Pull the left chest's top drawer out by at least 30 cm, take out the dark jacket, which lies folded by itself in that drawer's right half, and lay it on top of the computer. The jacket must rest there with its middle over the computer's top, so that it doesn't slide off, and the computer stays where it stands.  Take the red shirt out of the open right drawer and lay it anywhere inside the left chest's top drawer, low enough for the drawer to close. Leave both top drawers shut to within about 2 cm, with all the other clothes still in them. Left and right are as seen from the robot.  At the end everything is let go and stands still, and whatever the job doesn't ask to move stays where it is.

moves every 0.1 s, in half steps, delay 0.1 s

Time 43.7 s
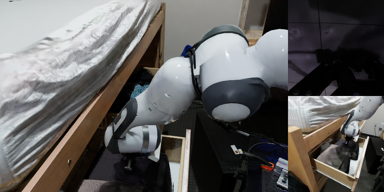C531 R487704434484599504484501401031e547558369

R518362483496506499490
R518354481495506497490
R522352480493506494490
R522352480493504494490
R525352479491504492490
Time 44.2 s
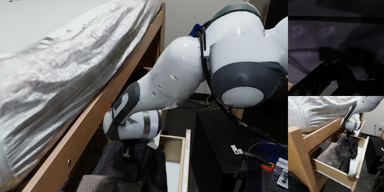C531 R485687435484599506483503401031e549546364

R525352477492504490490
R525354477488506477490
R525356477487506465490
R533354476485506454490
R539356477486508448490
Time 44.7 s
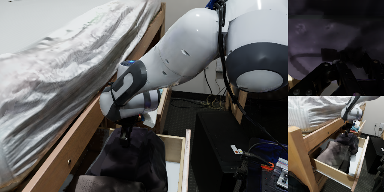C531 R486667434496600503485502401031e554535359

R562370478488510461490
R582384478492510472490
R608396481493510484490
R629400480491510492490
R633406489492510498490
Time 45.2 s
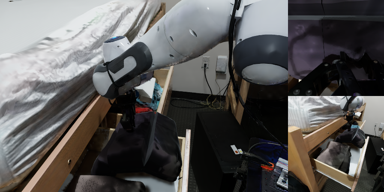C531 R493649435514599501485503401031e558529356

R633410501493510503490
R627416516495510505490
R601438504493506505490
R589448502493508507490
R582454509494512511490
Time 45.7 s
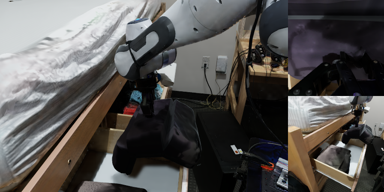C531 R510638441514599502481505402030e567518355

R582454517496514511490
R571460511494512511490
R564464505494510511490
R555468501494510511490
R549472498494508509490
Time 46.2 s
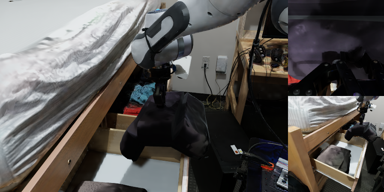C531 R521633449509600504475506403030e572512357

R544474495492508509490
R538478492492506509490
R533480488493506507490
R529482486493506507490
R528482483493506507490
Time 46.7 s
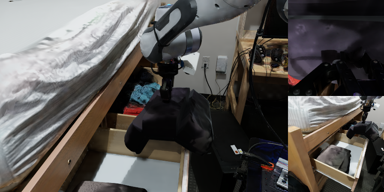C531 R526630454506600505471506405030e575509358

R528482485493504507490
R528482485493504507490
R524484482493504507490
R519488477491502506490
R515490475491502506490
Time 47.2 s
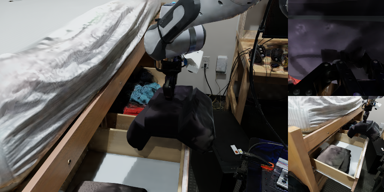C531 R528629456505600506469507405030e576508358

R513490474491502504490
R512490474491502504490
R512490474491502504490
R509490475493502505490
R504490480493502505490
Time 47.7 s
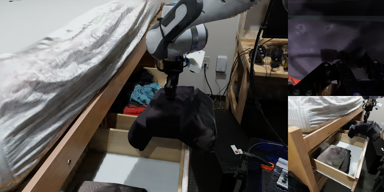C531 R530629454504600505469506405030e577507359

R499492485495502505490
R495494493
R494496499
R495498503
R497500505
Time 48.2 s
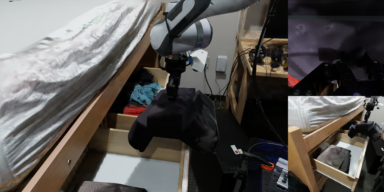C531 R530627452501600501469501405030e582504360

R499502506
R499502504
R499502504
R501502504
R501502506
R501502506
R501502504
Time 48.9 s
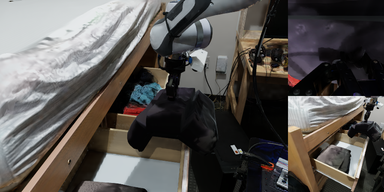C531 R530627452501600501468502405030e582504360

R499502504
hold
R496498501
R496498501
hold
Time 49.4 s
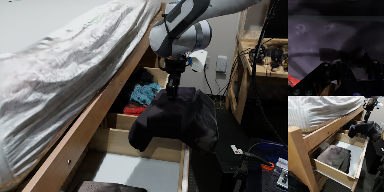C531 R530628453503600503469503405030e581504360

hold
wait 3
R523500517500510502490
R545500538500518502490
R566498556501524504490
R561500549502520502490
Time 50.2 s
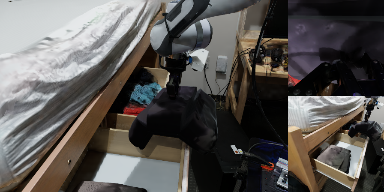C531 R532627455502600503464503407030e581504361

R566500548502522502490
R566502548502522502490
R570502555503524505490
R558502545504520503490
R561502549504520503490
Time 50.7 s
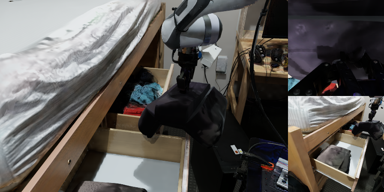C531 R544627465501600503451503413030e580504365

R565502552505522503490
R573502560505526503490
R562502547505520503490
R563504550506522501490
R565506552505522503490
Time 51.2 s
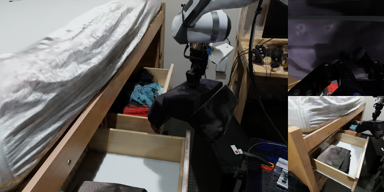C531 R555627475500600504439503421030e579505369

R571508560505526503490
R559508549506520501490
R561512551506520501490
R559516553506522501490
R565520560505524503490
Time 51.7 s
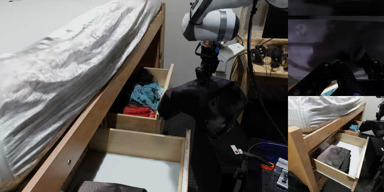C531 R567628483499600506428503431030e578507374

R553516552506520501490
R556522554506518501490
R558526555506518501490
R563534560506518501490
R555528550504514501490
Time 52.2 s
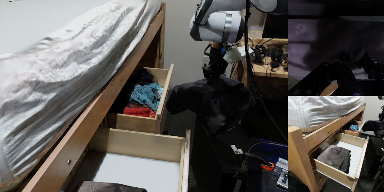C531 R577632491498600507418503442030e576510382

R559532551504512501490
R559536553506514501490
R564544556506516501490
R554536546506510499490
R558542547506510499490
